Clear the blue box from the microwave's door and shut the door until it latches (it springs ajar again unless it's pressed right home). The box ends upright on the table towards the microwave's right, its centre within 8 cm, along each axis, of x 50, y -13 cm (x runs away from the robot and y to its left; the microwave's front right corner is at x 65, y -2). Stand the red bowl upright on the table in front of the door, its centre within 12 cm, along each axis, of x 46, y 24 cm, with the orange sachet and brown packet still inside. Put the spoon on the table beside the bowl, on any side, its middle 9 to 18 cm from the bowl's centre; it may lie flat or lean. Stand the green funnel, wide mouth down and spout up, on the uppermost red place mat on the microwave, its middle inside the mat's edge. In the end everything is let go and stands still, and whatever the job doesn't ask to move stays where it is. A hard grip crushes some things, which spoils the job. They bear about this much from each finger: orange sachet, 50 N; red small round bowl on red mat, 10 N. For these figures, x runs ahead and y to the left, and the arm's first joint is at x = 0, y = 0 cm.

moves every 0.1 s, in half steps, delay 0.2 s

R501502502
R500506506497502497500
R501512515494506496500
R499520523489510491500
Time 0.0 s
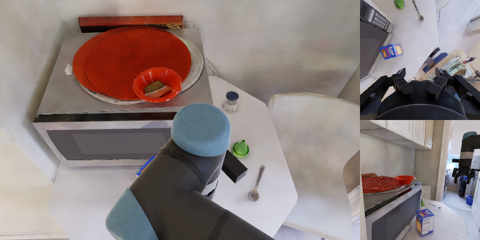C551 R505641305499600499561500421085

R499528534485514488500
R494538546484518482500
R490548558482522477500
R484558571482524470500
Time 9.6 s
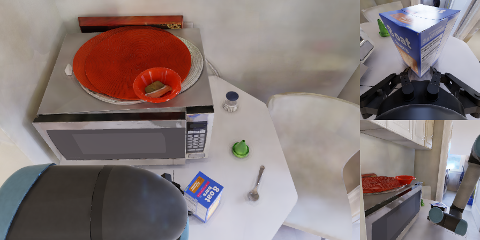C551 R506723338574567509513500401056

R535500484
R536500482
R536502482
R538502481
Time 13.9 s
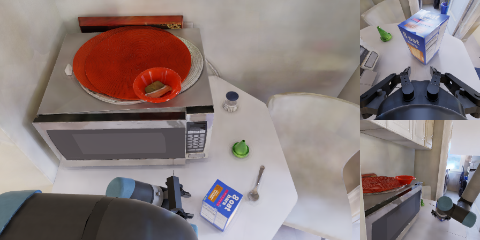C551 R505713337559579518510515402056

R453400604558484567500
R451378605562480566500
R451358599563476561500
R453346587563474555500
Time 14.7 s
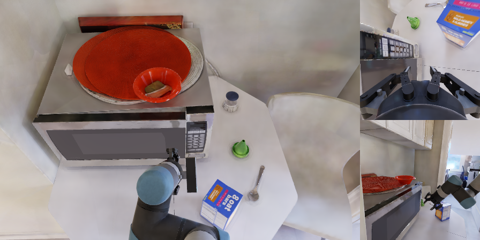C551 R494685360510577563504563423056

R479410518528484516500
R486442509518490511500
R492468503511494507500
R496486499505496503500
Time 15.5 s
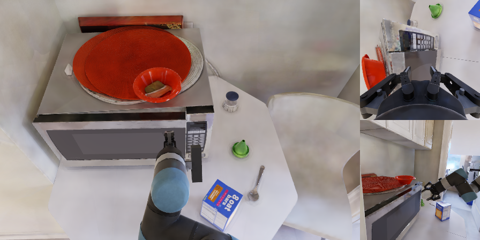C551 R490669364495564577504577436056

R501504497
hold
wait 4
R498500513500500500460
R498500526500500500460
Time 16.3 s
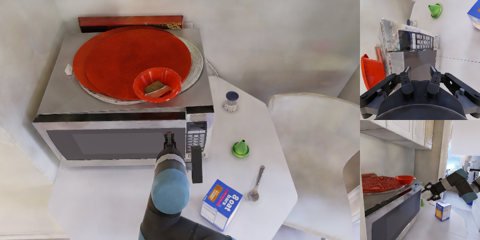C551 R490669364495564576504577436056

R498500530500500500460
R498498539500500500460
R498498543500500500461
R498498543500500500476
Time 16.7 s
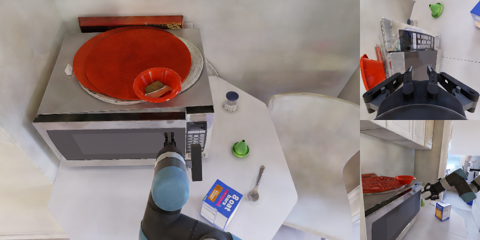C551 R490669367495564576504577436020

R497500541501500502484
R496500539501500502486
R498500537
R498500537
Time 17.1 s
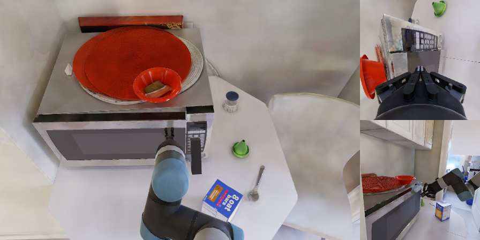C551 R490669371495564576504577436001

R498500532
R499500528
R497500522
R500500500
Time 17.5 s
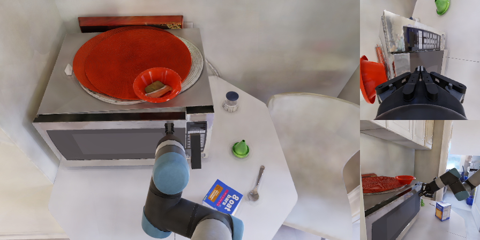C551 R490669374495564577504577436001

hold
hold
hold
hold
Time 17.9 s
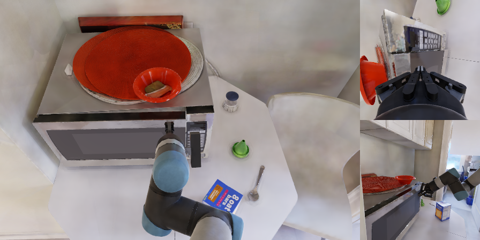C551 R490669374495564577504577436001

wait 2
R500490494
R499480485
R499480485
R500474481
R501470478
R501466477
R502464474
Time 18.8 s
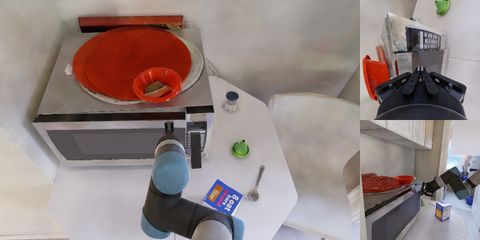C551 R490666372495564577504577436001

R500472481
R500480487
R500490494
R501496496
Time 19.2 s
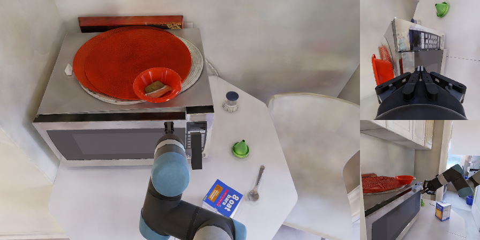C551 R490662370495564577504577436001

hold
hold
hold
hold
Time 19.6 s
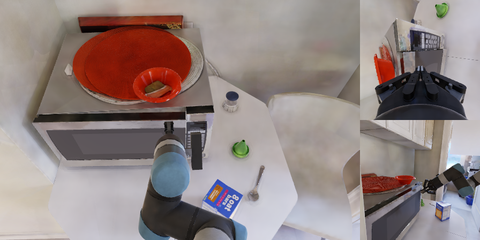C551 R490662369495564577504577436001

hold
R500510506
R499522511
R500526513
R499534515
R497538518
R499534515
R499526515
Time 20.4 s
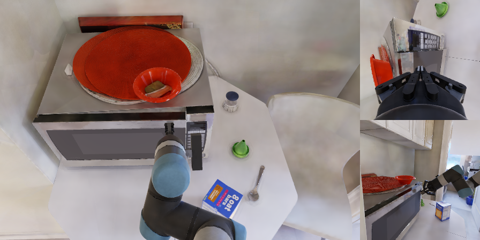C551 R490666371495564577504577436001

R499518515
R499510515
R499506515
R499504515
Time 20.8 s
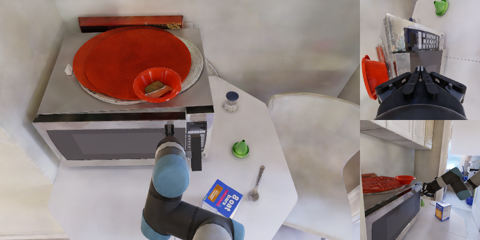C551 R490668372495564576504577436001

R499502515
R497502518
R497502518
R497502518
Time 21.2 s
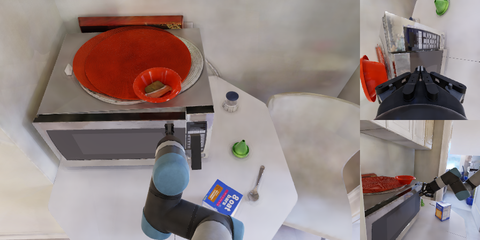C551 R490669373495564576504577436001

R499502517
R499502517
R499502517
R499502517
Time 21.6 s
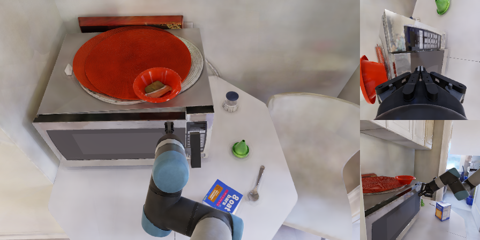C551 R490669375495564577504577436001

R499502515
R499502515
R499502515
R498502513
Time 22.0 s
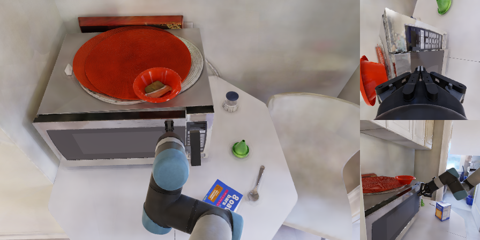C551 R490669376495564577504577436001

R498502513
R498502513
R498502513
R497502511
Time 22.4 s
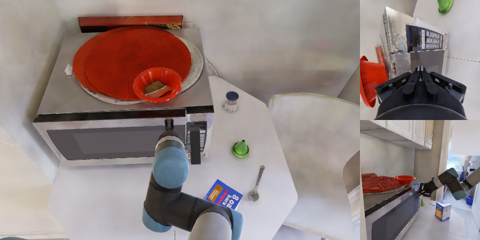C551 R490669377495564577504577436001

R499502509
R498502507
R497502505
R499498496
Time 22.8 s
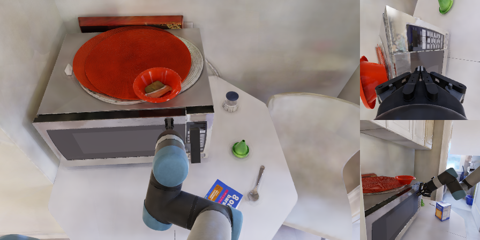C551 R490669378495564577504577436001

R499494485
R501492478
R501490472
R502488470
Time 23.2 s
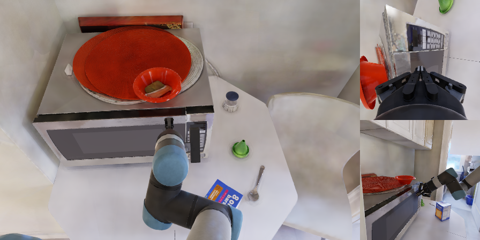C551 R489669378495564577504577436001

R503488472
R503488472
R503490478
R503482476
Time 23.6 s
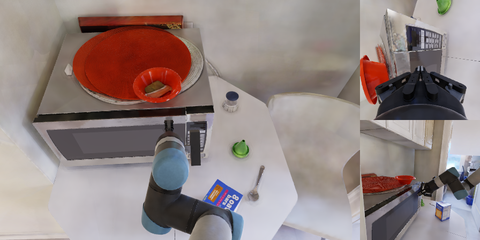C551 R489668375495564576504577436001

R502474474
R503466472
R502464470
R503470476
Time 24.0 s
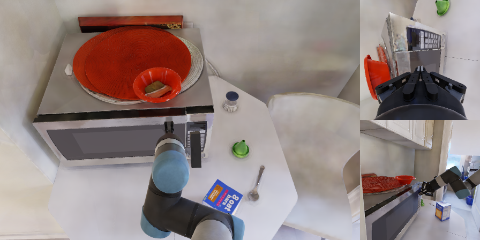C551 R490665372495564576504577436001

R503480482
R502488487
R501494491
R502496493
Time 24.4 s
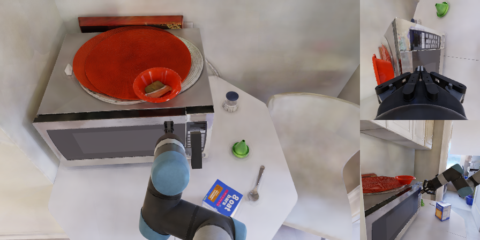C551 R490662370495564576504577436001

R501498496
R501498496
hold
hold
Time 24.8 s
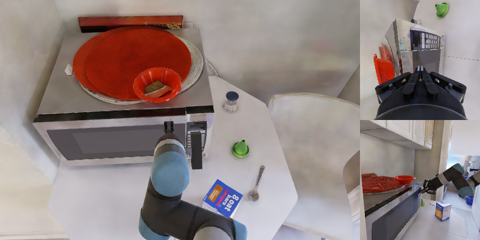C551 R490662370495564577504577436001

hold
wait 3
R483436512508500499499
R446312522523502501499
R427246520532500502499
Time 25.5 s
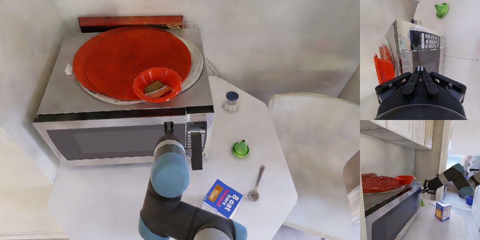C551 R490661369495564577504577436001

R434272516528500501499
R449332506520500502499
R471400501511500501499
R484448501506500500499
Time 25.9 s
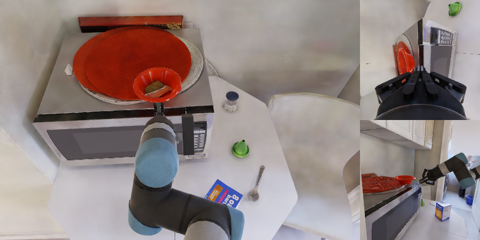C551 R482635372495555584503584445001

R492474501
R496486501
R498492501
hold
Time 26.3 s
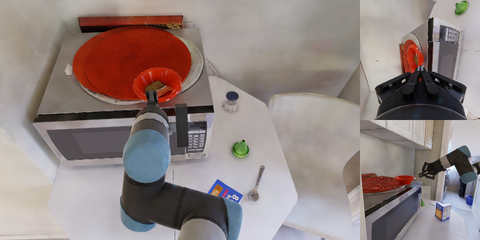C551 R481630372495553584503585447001

hold
hold
hold
hold
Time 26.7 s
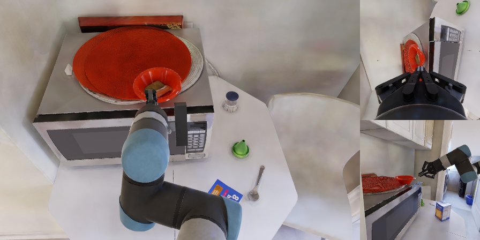C551 R480629372495553585503585447001

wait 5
R501512510498500501532
R502520518498500501532
R503526527500500500532
R502526531500500500531
R503526533500500500517
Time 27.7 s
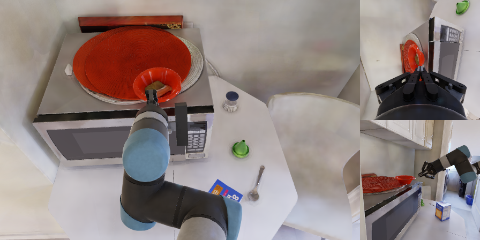C551 R481631373495553584503585447017

R503524533
R501520529
R501518527
R498516526
